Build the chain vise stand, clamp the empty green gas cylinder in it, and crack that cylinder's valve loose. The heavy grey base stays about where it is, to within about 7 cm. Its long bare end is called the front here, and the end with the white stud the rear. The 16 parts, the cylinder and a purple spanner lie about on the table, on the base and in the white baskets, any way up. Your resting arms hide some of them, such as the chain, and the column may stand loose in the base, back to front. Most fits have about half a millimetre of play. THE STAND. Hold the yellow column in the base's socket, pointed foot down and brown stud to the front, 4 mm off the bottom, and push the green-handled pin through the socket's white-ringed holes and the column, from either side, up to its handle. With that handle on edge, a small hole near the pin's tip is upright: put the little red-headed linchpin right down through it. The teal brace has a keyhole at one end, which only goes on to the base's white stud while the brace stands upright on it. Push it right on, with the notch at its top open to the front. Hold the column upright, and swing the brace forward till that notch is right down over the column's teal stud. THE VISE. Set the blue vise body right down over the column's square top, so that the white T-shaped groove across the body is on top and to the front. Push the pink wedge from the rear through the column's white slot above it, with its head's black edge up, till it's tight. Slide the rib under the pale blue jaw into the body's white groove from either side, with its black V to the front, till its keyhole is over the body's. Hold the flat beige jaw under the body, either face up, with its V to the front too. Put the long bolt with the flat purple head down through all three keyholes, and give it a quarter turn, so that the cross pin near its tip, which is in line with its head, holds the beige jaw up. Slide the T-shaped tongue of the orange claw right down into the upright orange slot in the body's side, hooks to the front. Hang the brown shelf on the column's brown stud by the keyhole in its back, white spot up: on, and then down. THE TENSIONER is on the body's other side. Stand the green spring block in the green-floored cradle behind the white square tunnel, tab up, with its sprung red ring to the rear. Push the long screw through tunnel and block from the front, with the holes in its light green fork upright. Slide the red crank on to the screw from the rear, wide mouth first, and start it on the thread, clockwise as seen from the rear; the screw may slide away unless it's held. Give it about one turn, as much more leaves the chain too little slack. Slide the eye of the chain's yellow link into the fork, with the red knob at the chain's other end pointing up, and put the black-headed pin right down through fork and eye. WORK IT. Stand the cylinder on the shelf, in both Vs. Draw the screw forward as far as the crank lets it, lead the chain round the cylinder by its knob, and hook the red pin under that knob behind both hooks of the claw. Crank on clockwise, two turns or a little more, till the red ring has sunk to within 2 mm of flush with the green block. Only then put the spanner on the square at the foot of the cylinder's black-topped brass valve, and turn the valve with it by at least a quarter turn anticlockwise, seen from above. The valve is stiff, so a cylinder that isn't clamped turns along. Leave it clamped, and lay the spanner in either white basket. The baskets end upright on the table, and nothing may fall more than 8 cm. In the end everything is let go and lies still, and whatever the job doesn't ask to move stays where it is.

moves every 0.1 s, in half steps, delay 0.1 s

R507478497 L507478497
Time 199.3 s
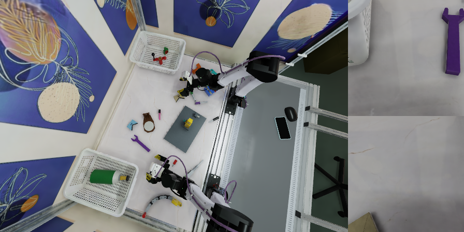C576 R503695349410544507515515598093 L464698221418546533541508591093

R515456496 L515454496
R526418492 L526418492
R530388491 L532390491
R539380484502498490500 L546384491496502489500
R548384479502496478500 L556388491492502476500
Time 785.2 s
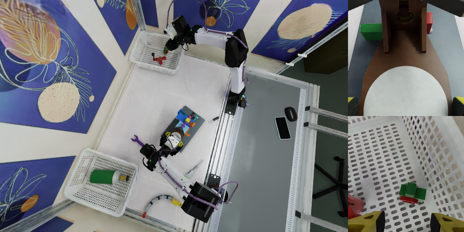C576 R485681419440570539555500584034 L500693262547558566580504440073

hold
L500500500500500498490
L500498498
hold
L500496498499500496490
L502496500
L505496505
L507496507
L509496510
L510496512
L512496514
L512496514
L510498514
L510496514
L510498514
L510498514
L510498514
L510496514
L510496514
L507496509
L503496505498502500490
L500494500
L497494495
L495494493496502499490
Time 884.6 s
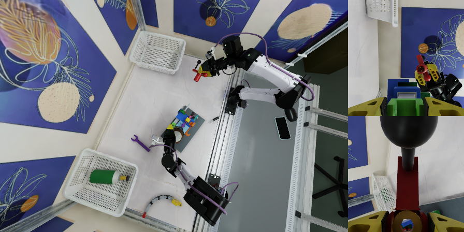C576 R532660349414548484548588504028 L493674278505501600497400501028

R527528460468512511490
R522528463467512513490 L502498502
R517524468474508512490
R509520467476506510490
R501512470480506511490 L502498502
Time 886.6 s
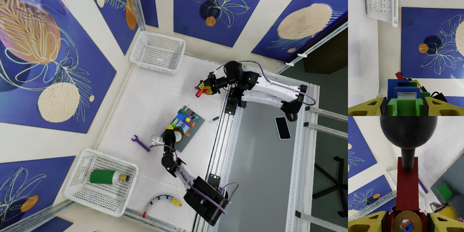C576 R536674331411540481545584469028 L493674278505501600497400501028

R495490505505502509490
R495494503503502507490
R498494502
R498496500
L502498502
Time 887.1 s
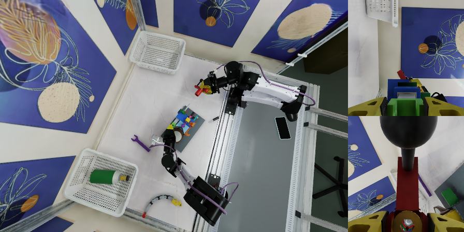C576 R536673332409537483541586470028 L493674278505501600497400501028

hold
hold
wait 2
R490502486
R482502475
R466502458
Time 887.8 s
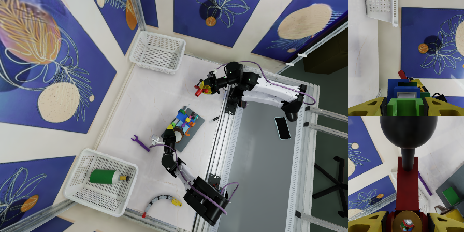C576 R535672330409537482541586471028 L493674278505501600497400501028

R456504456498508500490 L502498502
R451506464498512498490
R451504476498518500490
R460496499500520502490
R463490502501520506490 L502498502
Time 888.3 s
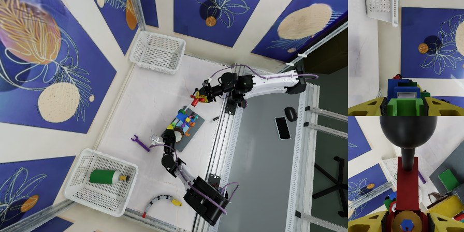C576 R529675317411540475545585473028 L493674278505501600497400501028

R467484501501516508490 L502498502
R468478499500514510490
R470476499500512510490
R472476499500512510490
R472474499498510510490
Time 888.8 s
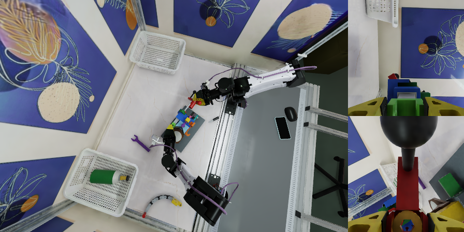C576 R526677314411541479546584472028 L493674278505501600497400501028

R475472502498508510490
R475472502499508508490
R476472496501506508490
R475472492501506508490
R478470496499504508490
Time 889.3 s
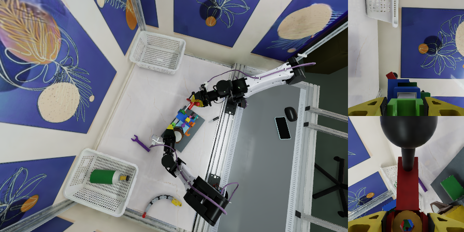C576 R523678312411541481545584471028 L493674278505501600497400501028

R481466503499506508490
R483464505498506510490
R483466505499504508490
R485470504499504508490
R485470504499504508490
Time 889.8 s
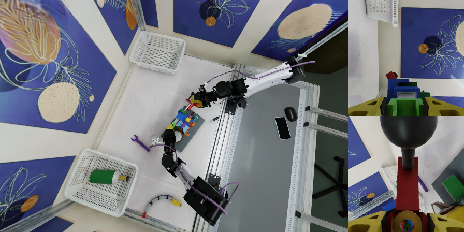C576 R523677312411541482545584470028 L493674278505501600497400501028

R485470504499504508490
R487470504501504508490
R489470504501502508490
R489472504498502510490
R489472502498502510490
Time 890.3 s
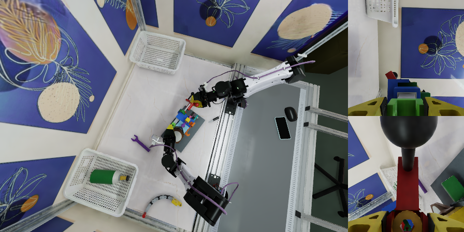C576 R522678312411543482546584471028 L493674278505501600497400501028

R490472500498502510490
R492472499498502510490
R499490506498502512490
R508506511498502514490
R517508521498500514490
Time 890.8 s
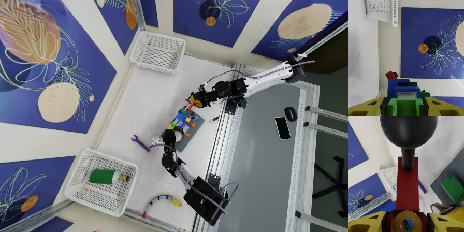C576 R522677312411543482546584471028 L493674278505501600497400501028

R524510528498500512490
R529510535501498508490
R531510531501496506490
R531502523499492504490
R535510508499484496490
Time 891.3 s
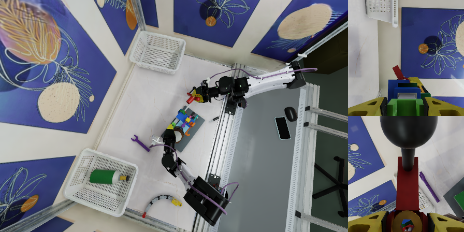C576 R524672321406532490533588467028 L493674278505501600497400501028

R530542491502480478490
R526558478501480468490
R522576465502480464490
R518592462500482462490
R518604462501482460490
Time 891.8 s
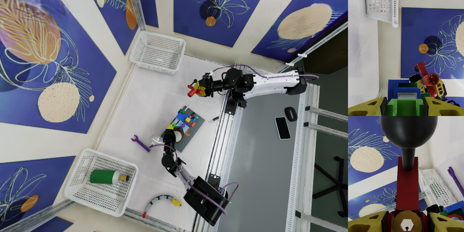C576 R524659324402519489522592467028 L493674278505501600497400501028

R519606471501486460490
R520602479502488462490
R521598481502490464490
R523596483502490464490
R521596483502490464490
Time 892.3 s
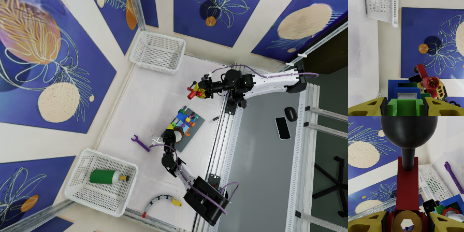C576 R523660322403521486524592468028 L493674278505501600497400501028

R523598485502490464490
R523594485502492464490
R522588487501492468490
R520578489501492472490
R517562495502496478490
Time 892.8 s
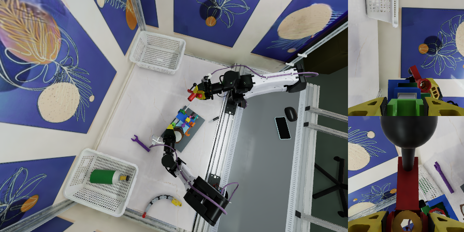C576 R525667320406530484533589469028 L493674278505501600497400501028

R511538498500498486490
R506516501499500492490
R502504500
hold
R498494502
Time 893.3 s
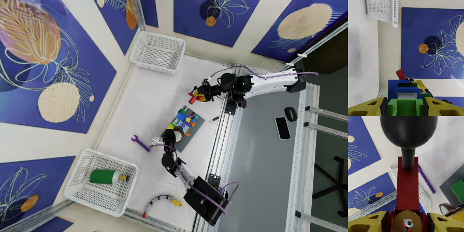C576 R526673320409537483540586470028 L493674278505501600497400501028

R498494502
R498492502
R498492500
R498494500
R498492500
R498492502
R498494502
R498494502
R498494502
R498494502
R494494497
R493494491
R490494488
R488490486500502502490
R485484490
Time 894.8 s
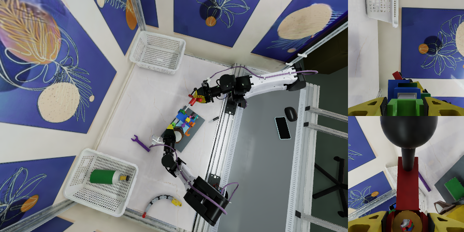C576 R526674318410539481543585470028 L493674278505501600497400501028

R486486488
R489486494
R487488494499504504490
R487488494
R485488491
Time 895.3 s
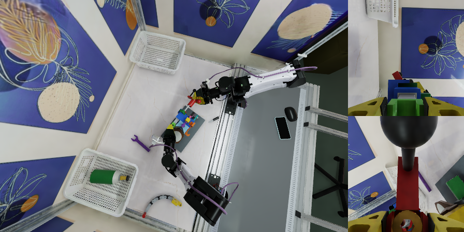C576 R525674315410540481544585470028 L493674278505501600497400501028

R485488490499502506490
R485488490499502506490
R485486490499502506490
R485486490499502506490
R486486488499504506490
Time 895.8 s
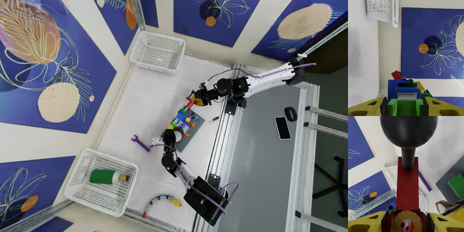C576 R523674313410540481544585470028 L493674278505501600497400501028

R487488490499504506490
R487490490
R487492492
R486492488
R486492488
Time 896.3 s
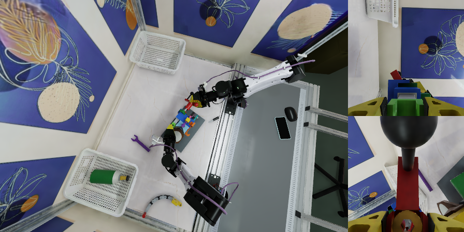C576 R521675311410540482543585470028 L493674278505501600497400501028

R500500500500500500490
R500500500500500500490
L504498501
R501506496 L504498501
R500502498 L504498503
R500500500 L504498501
R500498500498498502490 L504498501
R500496500 L504498501
R500494498 L504498501
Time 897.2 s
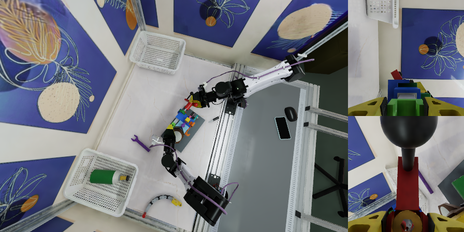C576 R520675311410540484543585471028 L493674278504501600497400501028

R500492500497498504490 L504498501
R500490500 L504498501
R500488500 L504498501
R498488498 L504498501
R496486497
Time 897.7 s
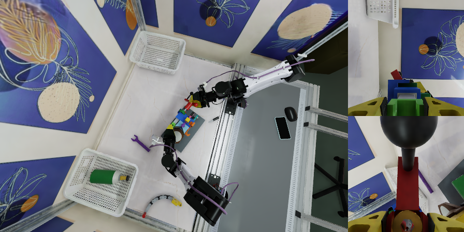C576 R520675311410540483543585470028 L493674278504501600497400501028

R495486495 L504498501
R493484493 L504498501
R489484490 L504498501
R487484490 L504498501
R486482488497500508490 L504498501
R484480485497500508490 L504498501
R481480481497500508490 L504498501
R479482478497500508490 L504498503
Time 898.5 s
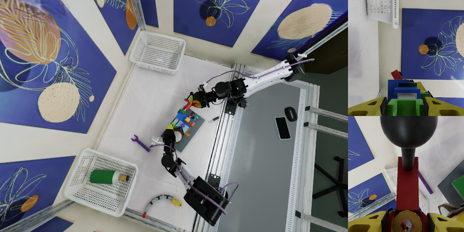C576 R520674311410540484543585471028 L493674278504501600497400501028

R478482476494498509490 L506498503
R476482474494498509490 L505498505
R476482476492498509490 L507498505
R478480476492498509490 L507498507
R479480478490496509490 L509498508
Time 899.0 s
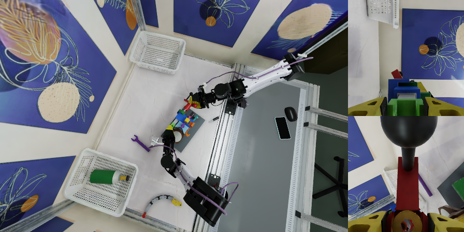C576 R519675310410541486543586472028 L492674277504501600497400501028

R479480478490496509490 L509498508
R480480476490496509490 L509498508
R479480478490496509490 L509498508
R479480478490496509490 L509498508
R479480478490496509490 L509498508
R486484484490494509490 L509498508
R494486489490494509490 L509498508
R497490493490494509490 L509498508
R501492494490494509490 L509498508
R501496492491492507490 L507498507
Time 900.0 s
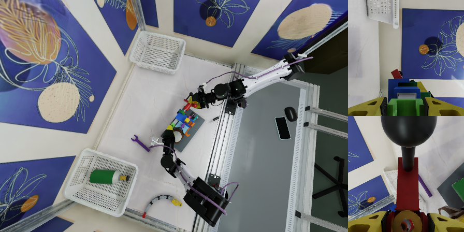C576 R519675310410541486543586473028 L492674277504501600497400501028

R505496497493494507490 L507498507
R508496501493494507490 L507498507
R511496506493496507490 L507498507
R508494503495496507490 L505498505
R504496503497498506490
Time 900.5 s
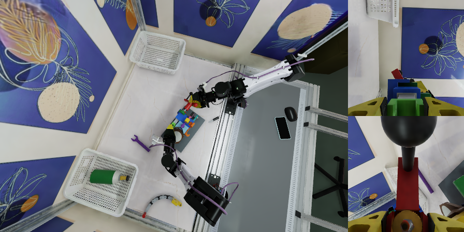C576 R520674310410540483543585471028 L494674278505501600497400501028

R504500503
R504500503
R504500503
R504500503
R504500503
R504502503
hold
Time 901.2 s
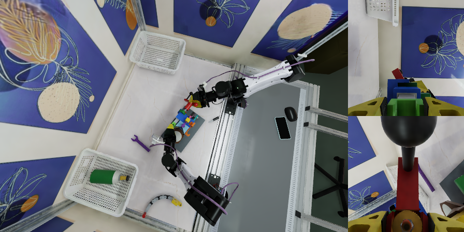C576 R520674311409539482542586470028 L494674279505501600497400501028

hold
hold
hold
hold
hold
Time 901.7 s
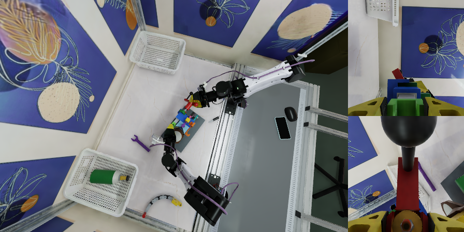C576 R520674311409537482541586470028 L494674279505501600497400501028

hold
R498500498
R497498495500498498490
R495498493
R493498491
R492498489500496498490
R490498488
R486496488
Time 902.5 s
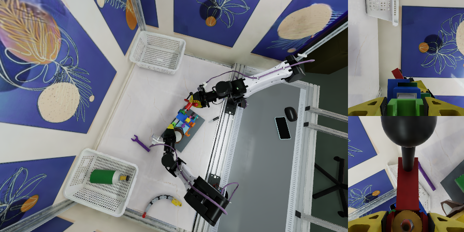C576 R520674310409537482541586470028 L494673278506501600497400501028

R484494483500500498490
R484494483500502500490
R483492483
R500500500500500500490 L504498503
R500500500 L505498505
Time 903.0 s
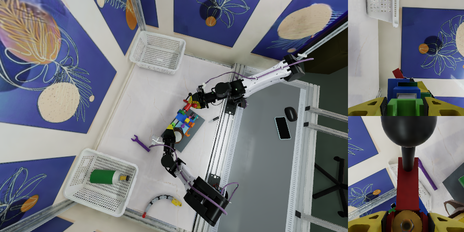C576 R519674309409536482540587470028 L493674278505501600496400501028

L503498505
R501502496 L504500503
R501502496 L504500503
R501502496500500498490 L504500503
R499500496 L504500503
R499500496502502498490
R496498499
R496498499503506496490
R494496499503506496490
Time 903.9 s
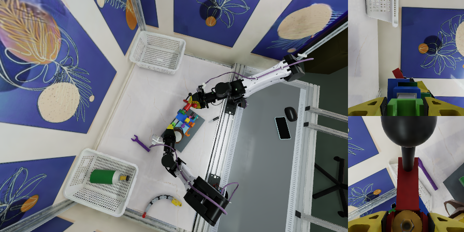C576 R519673309408536482540587470028 L493674278505501600497400501028

R492496499503508496490
R490494498503508496490
R488496498501508496490
R488496498501506496490
R488494498501506496490
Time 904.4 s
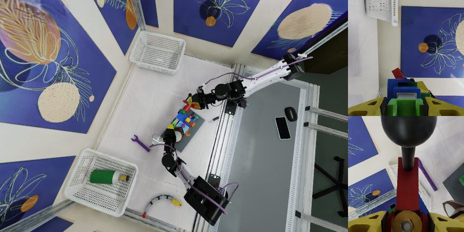C576 R518673308408536483540587471028 L494673278505501600497400501028

R487494494500506498490
R489494494
R489494494
R491494494
R491494494
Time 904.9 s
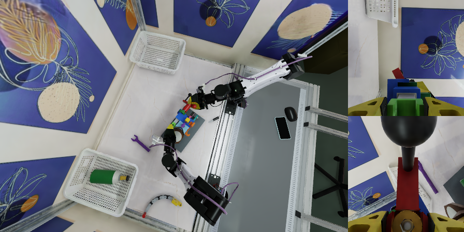C576 R518673308408537485540587471028 L493674278505501600497400501028

R491494494
R491494494
R493492495
R500500500
hold
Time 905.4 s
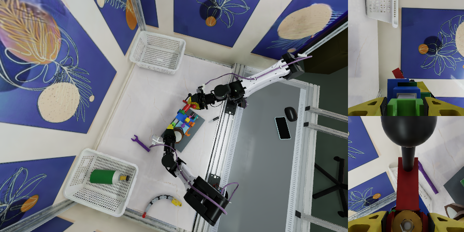C576 R518673308408537485540587470028 L493674278505501600497400501028

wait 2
R500502500500500500533
R500502500500500500533
R500502500500500500528
hold
R500504500
R500506500
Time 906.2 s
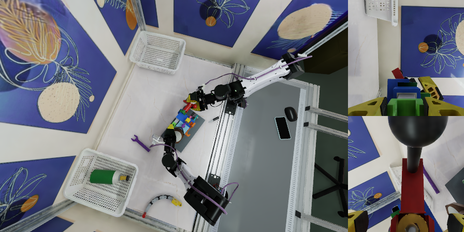C576 R517673308408536485539587470059 L494673278506500600497400501028

R515502509
R530498517
R544496527501498496500
R553504535502494490500
R546526538505486481500
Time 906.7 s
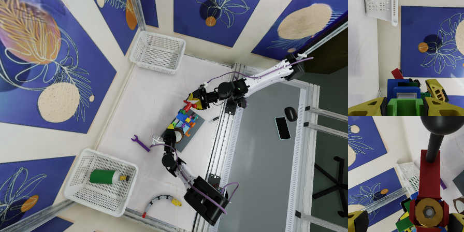C576 R520668310407532484536588468060 L494673278506500600497400501028

R535532536506478477500
R528534527506470475500
R526524514504462474500
R524510504502458478500
R524506502501454480500
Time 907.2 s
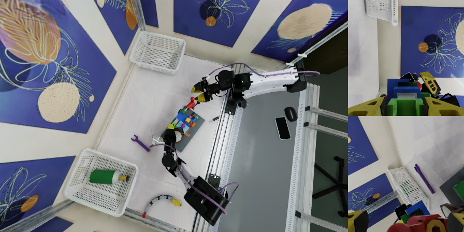C576 R524670321411541480545585471060 L494673278506500600497400501028

R526514500499454480500
R528516501497454479500
R527512498497456481500
R523512496497460483500
R522508489496466487500
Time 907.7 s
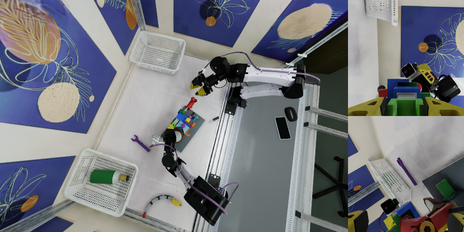C576 R524672328421551466559579481060 L494673278506500600497400501028

R519510485495474491500
R515512484495482493500
R508514487495488495500
R503512492495492495500
R501512496495494495500
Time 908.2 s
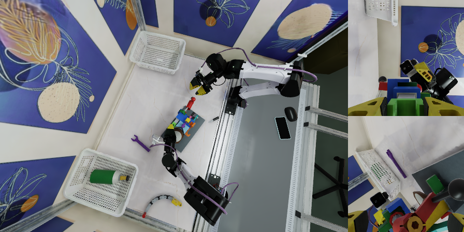C576 R524674328427553458563577487060 L494673278506500600497400501028

R501508496494494497500
R503502496496494499500
R503496496498494502500
R505494495498494502500
R505496495496494501500
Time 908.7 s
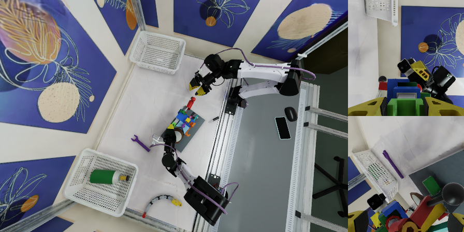C576 R524676328428555457565575487060 L494673278506500600497400501028

R503494494496496501500
R503496496
R503498496
hold
hold
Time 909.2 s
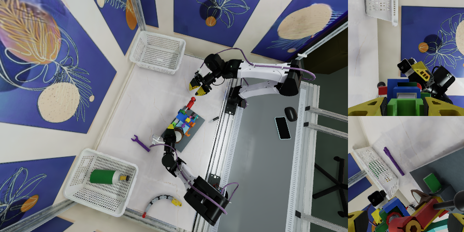C576 R524675327428553455564576487060 L494673278506501600497400501028

hold
hold
hold
hold
hold
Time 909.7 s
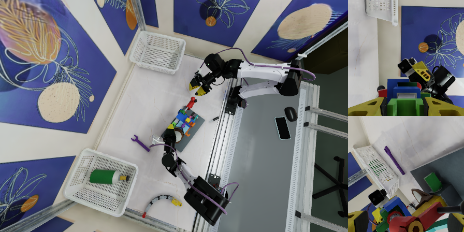C576 R524675327428553455564576487060 L494673278506501600497400501028

hold
hold
hold
hold
hold
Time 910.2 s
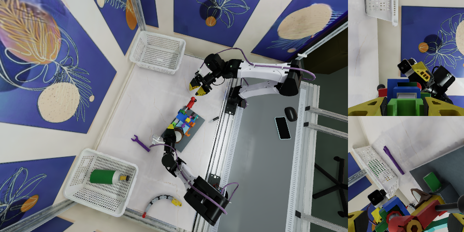C576 R524675327429553454564576487060 L494673278506501600497400501028

hold
hold
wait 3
R502498502506494503500
R504494503511488506500
R508492503520478511500
